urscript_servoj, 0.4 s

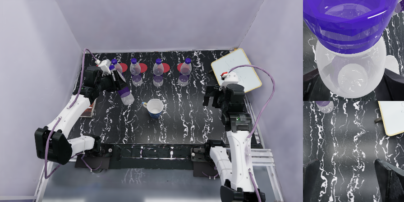R joints 1 37 51 -45 -1 1, 226 -298 248, 86 2 -51, 2 -100 0, 91. L joints -10 65 49 -18 19 -25, 311 178 197, 72 -46 -52, -17 -84 51, 58. Camera -214 -38 958, 49 5 -87, 6 -100 -3
servoj([0.0186, 0.6516, 0.8837, -0.7800, -0.0165, 0.0256]) # right
rq_move(0) # right
servoj([-0.1753, 1.1344, 0.8591, -0.3196, 0.3252, -0.4350]) # left
rq_move(91) # left

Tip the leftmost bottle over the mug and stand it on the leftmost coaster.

servoj([-0.3703, 1.0820, 0.8865, -0.3857, 0.2737, -0.6610]) # left
rq_move(204) # left
